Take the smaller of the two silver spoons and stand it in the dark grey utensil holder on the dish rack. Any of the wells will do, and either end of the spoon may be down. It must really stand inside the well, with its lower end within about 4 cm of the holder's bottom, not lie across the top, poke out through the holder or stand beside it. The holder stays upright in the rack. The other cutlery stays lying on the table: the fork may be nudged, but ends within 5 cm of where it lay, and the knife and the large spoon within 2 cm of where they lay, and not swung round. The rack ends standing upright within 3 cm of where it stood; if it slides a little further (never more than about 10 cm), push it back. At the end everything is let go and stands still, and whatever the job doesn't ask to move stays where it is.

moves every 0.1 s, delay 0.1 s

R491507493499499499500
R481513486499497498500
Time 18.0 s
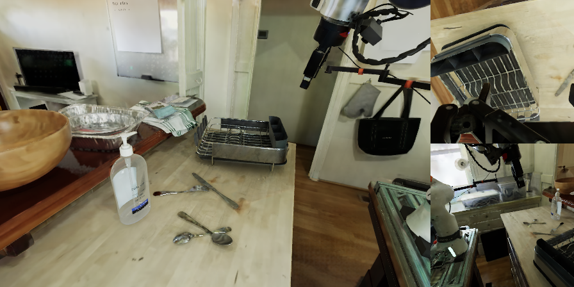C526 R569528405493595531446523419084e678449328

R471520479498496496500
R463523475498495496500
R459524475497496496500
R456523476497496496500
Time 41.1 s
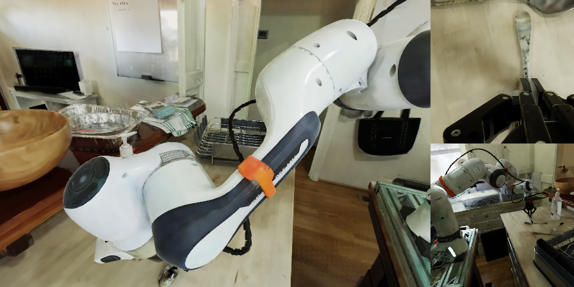C526 R486620331526590536582500442004e574512340

R495505502
R496505502
R496497502
R496490502
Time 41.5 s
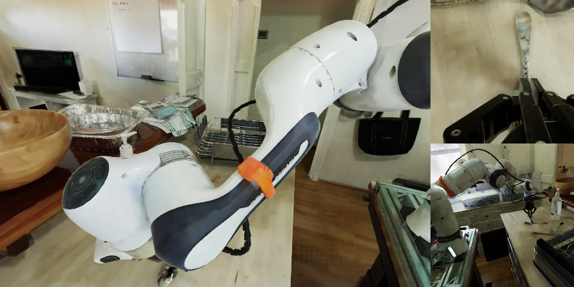C526 R486620331526590536582500442004e574511339

R496473502
R497457502
R498458501
R501463501
R504474499
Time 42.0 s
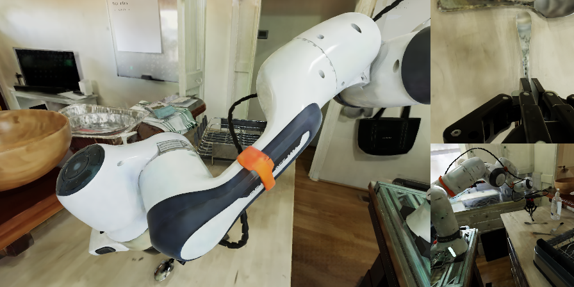C526 R483614332524590536582502442004e574510339

R506483498
R507487498
R507487498
R508488497
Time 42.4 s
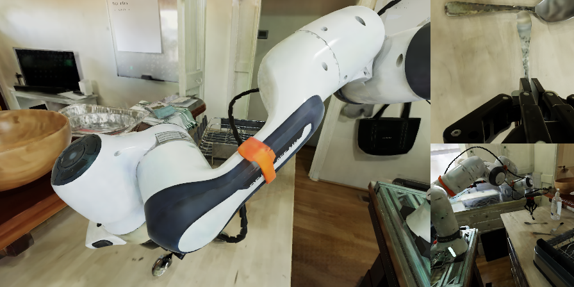C526 R483612332523590536582502442004e575508340

R508491498498501499496
R507495499
R505499500
R503502500
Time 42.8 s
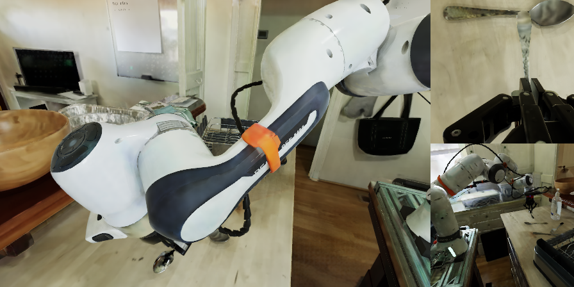C526 R485609332524590535582501442004e576505340

R500504499
R498503499
R497502499
R496502499
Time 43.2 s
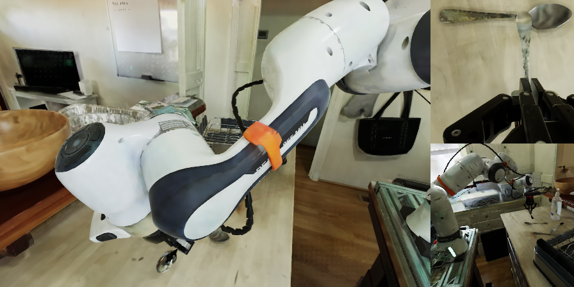C526 R486609332525590535581500442004e576504341

R496502499
R496502499
R496502499
R496502499
R497502499
R498501499
R498501500
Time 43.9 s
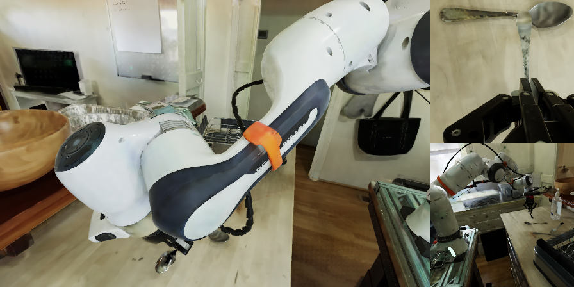C526 R485609332525591535581500442004e576504341

R498501500
R498501500
R498501500
R499486502496502504496
R500472505493504508496
R508452515488506513496
R520435526485507516496
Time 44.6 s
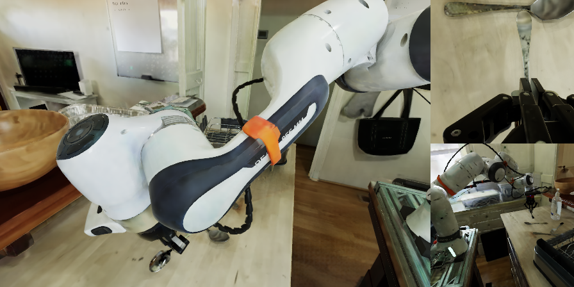C526 R481606331518594528579503439004e578498345

R536428539485507517496
R543445534491505511496
R555451537492505510496
R561460537491504511496
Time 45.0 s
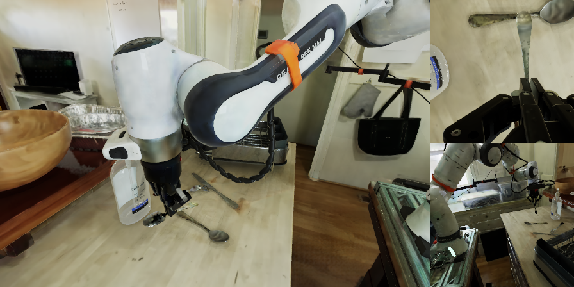C526 R482588342503599513573506432004e590478358

R563458542489504513496
R556468537493502509496
R555472537495501508496
R551477531496501507496
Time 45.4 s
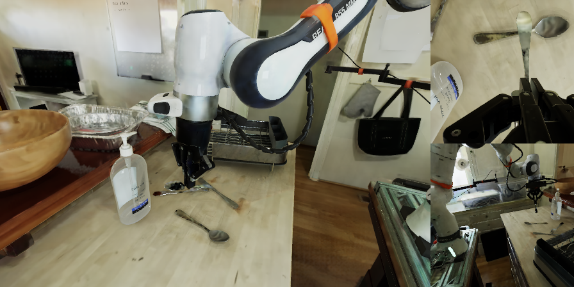C526 R492577353491600501567507426004e605463363

R549478529495500508496
R543483525497500506496
R543483528498500507496
R544483529497500507496
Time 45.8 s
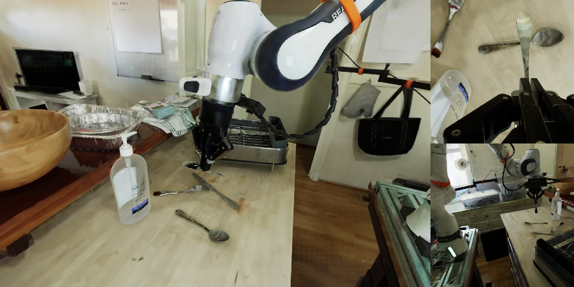C526 R499572360483598495564507423004e617455363

R546482532496500508496
R541485529499500506496
R542486531499500507496
R543486530499500507496
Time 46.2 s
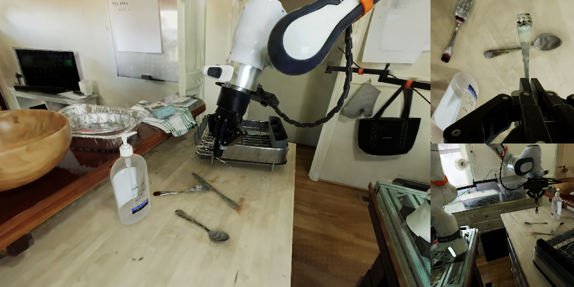C526 R506567369475596488561506421004e626450360

R545486533498500508496
R540489529500500506496
R541489530500500506496
R542490531499501507496
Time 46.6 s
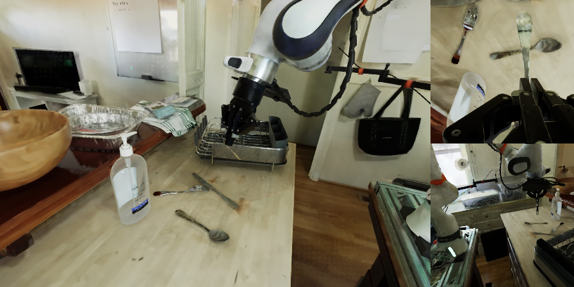C526 R514563377467593483558506419004e633447354

R545489535498501507496
R540491529499500505496
R541491528498500505497
R542490526496500506496
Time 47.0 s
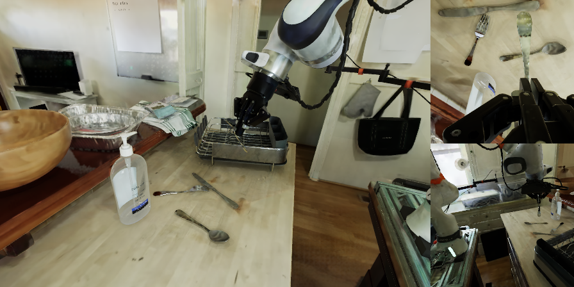C526 R520560386460590482555508417004e637445351

R545490529495500507496
R540492524496500505496
R540492524496500506497
R539491523495500507497
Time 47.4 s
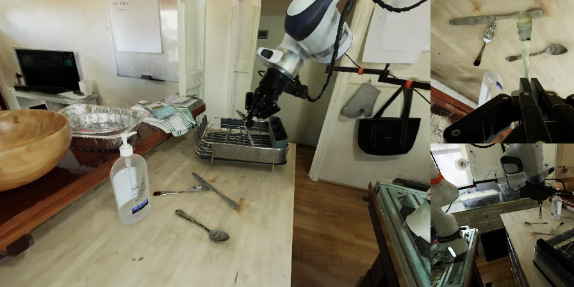C526 R529557397452585478551506414004e642444349

R542491526494500508496
R537493520495500507497
R537493521495500508497
R537493521494500508497
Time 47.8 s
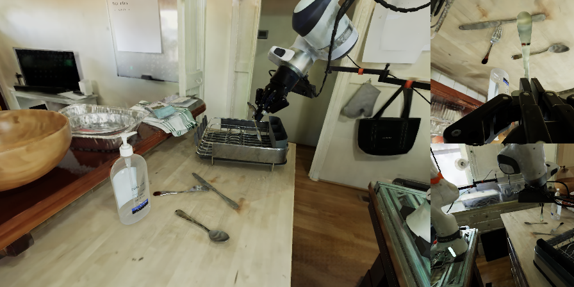C526 R537555406445580475548505412004e644444349

R540493524494501510496
R535494519495500508496
R535495519494501509496
R534495519493501510497
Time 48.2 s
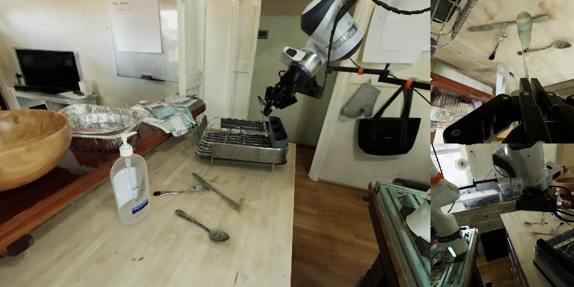C526 R546553415439574472544503410004e646444352

R536496523492501512496
R531498519494500510496
R531501521493501511496
R529501523491502512496
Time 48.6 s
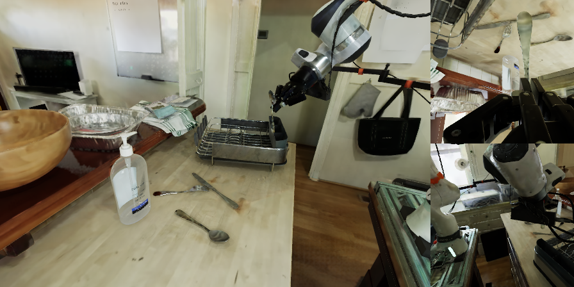C526 R555552423431566470541500409004e647444355

R530500527490502514497
R523500521493501512496
R523506523495500510497
R522510523496499508496
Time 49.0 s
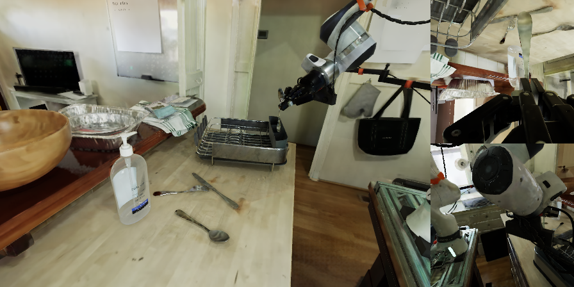C526 R564553431424556468537497407004e647445362

R517519516497499506497
R512526510498498505497
R508536503499498504496
R504539499499497504496
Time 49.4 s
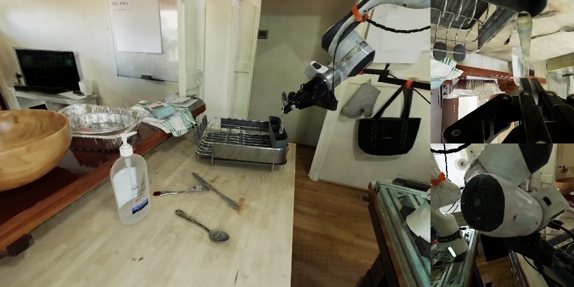C526 R568559436422553467536495407004e646447370

R503530499500498503497
R504528501501498503496
R504524502
R504522502
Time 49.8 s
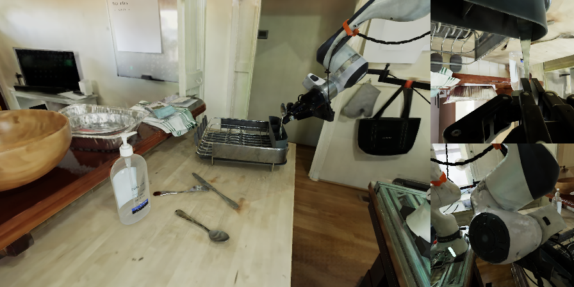C526 R568568435422552465538494407004e644450376

R504520502
R504518502
R504515501
R504513501
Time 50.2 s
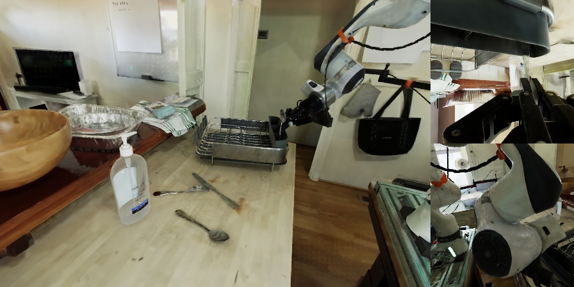C526 R569574436422551465538494408004e643452381

R504512501
R504511501
R504511501
R504508501
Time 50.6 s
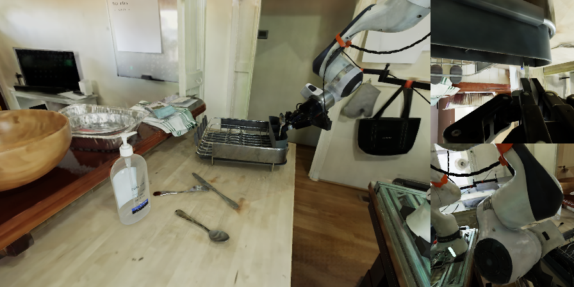C526 R569577436422551465538494408004e642453383

R504506500
R504503500
R503502500
R503501500
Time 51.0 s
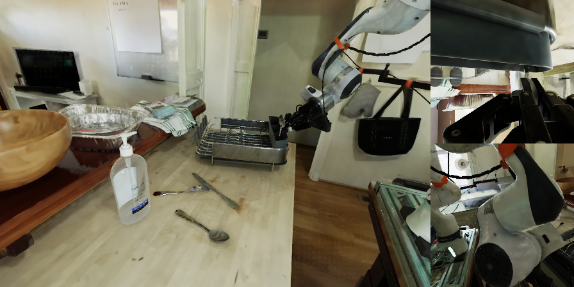C526 R569578436422551465538494408004e642454384

R503501500
R503501499
R503501499
R502501498
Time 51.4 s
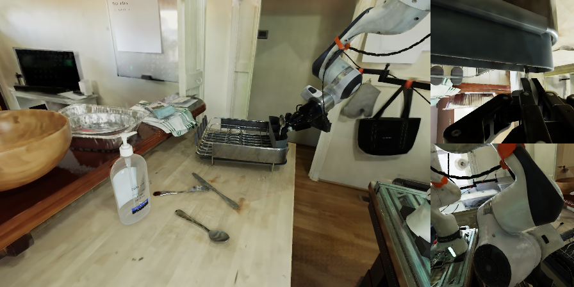C526 R570578437421551465538497408004e642454384

R501500497
R501500497
R501499497
R500499497
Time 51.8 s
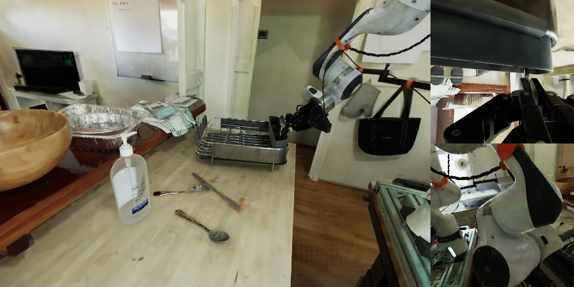C526 R570579436421551466538497408004e642454384

R500498498
R500498499
R500498499
R500498499
R500498499
R500498499
R500498499
R500498499
R500498499
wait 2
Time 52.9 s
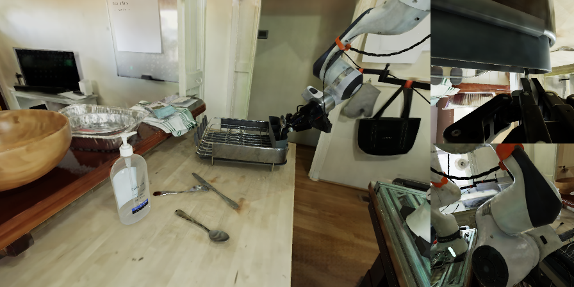C526 R570579436421551466538497408004e642454384

hold
hold
hold
R500500500500500499537
R500500500500500499537
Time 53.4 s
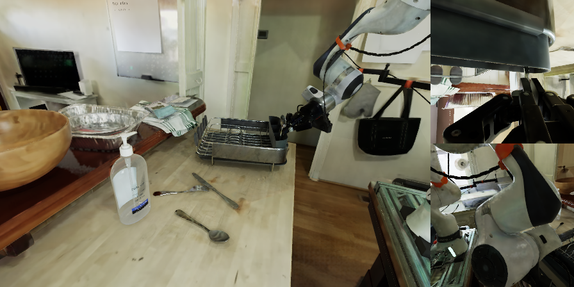C526 R570578436421551466538497408006e642454384

R500500500500500499535
R500501500499500499526
R500501500499500499517
R500501500499500499508
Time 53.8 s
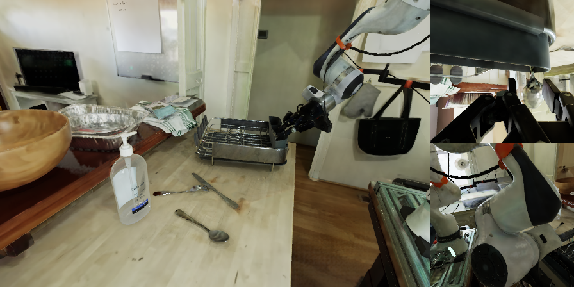C526 R570578436421551466538497408040e642454383

hold
hold
hold
hold
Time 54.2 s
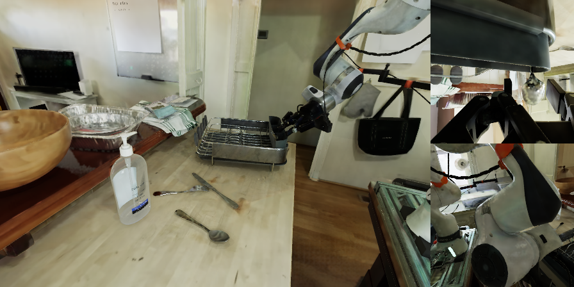C526 R570578436421551466538496408040e642454383

hold
hold
hold
R508494504500500500514
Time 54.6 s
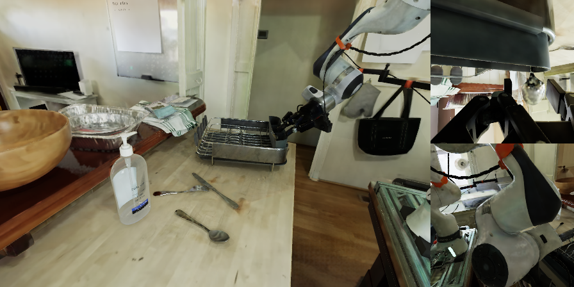C526 R570578436421551465538496408040e642454383

R516487508500500500514
R521470511501500500530
R523455512500500501521
R519441510500500502530
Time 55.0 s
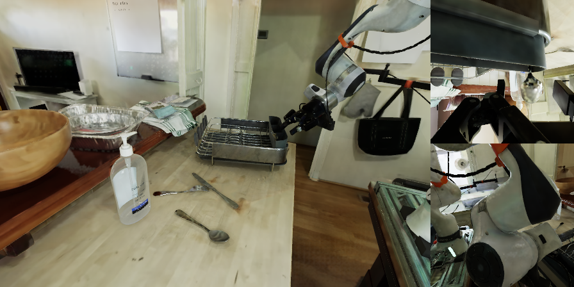C526 R574574438422553466538496408060e644452380

R515434507500500502523
R509450502500500502515
R505469499499499502507
R503486497
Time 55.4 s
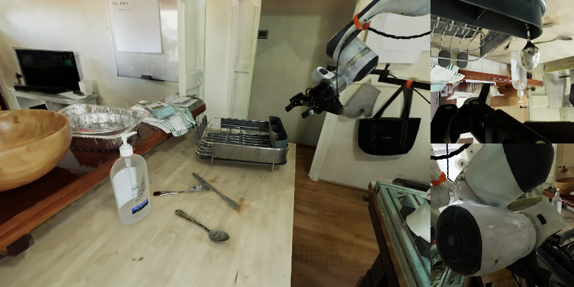C526 R577559441422553467537498407084e647448373

R503497496
R503500496
R503500497
R503500498
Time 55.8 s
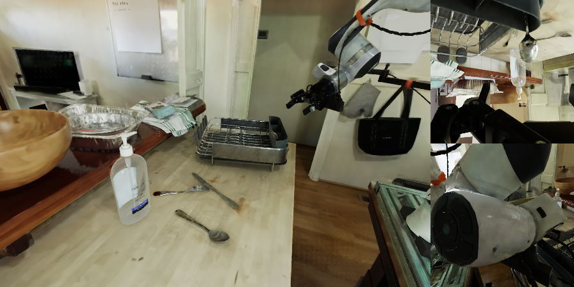C526 R577558440422552466538497408084e648448371

R502500500
hold
hold
hold
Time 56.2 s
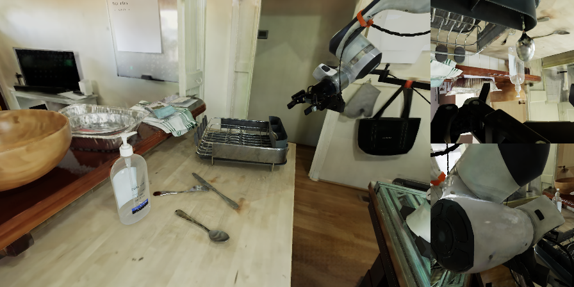C526 R578558439421551465538495408084e648448372

hold
hold
hold
hold
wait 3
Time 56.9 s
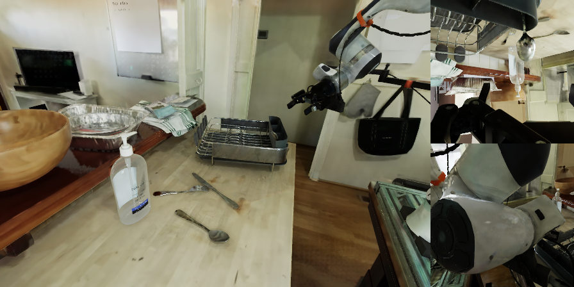C526 R578558439421551465538496408084e648448372

hold
hold
hold
hold
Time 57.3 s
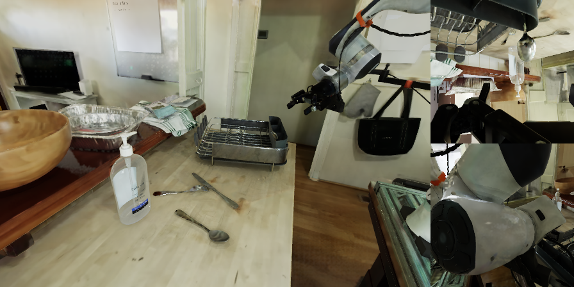C526 R578558440421551465538496408084e648448372

hold
hold
hold
hold
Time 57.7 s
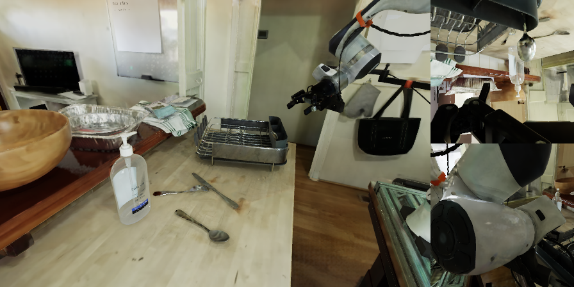C526 R578558440421551465538496408084e648448372

hold
hold
hold
hold
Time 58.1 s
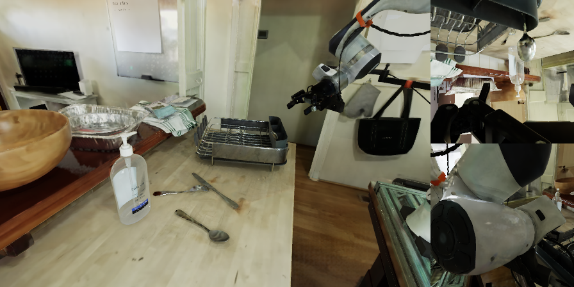C526 R578558440421551465538496408084e648448372

done
